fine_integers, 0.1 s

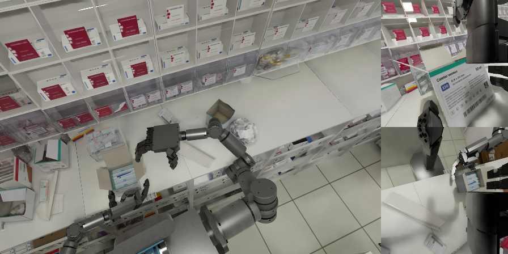R 401 -161 272, -16 0 -99, -93 -35 15, 141, tips -102 -8 162, -196 -158 134, -175 -183 134, -51 -80 42, -35 -101 41. L 433 86 76, 100 -4 2, -5 -93 36, 151, tips -105 14 159, -193 176 124, -170 199 126, -47 84 41, -29 104 40. Camera -79 -64 1305, 48 -24 -85, -45 -89 0
40062,-16084,27207,24996,-17382,-1936,14051,-10225,-787,16191,-19587,-15751,13368,-17534,-18292,13393,-5125,-8001,4242,-3476,-10116,4068,43322,8561,7596,19880,3231,20177,15074,-10535,1385,15918,-19281,17624,12448,-16956,19946,12619,-4651,8352,4128,-2865,10368,4045

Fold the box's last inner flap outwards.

40060,-16085,27210,24997,-17382,-1934,14014,-10227,-822,16184,-19545,-15717,13402,-17499,-18261,13414,-5150,-8015,4181,-3490,-10125,4035,41659,8801,8744,19886,3265,20207,16222,-10520,1038,15965,-19774,18075,11962,-17489,20466,12075,-4662,8357,4082,-2869,10370,4030
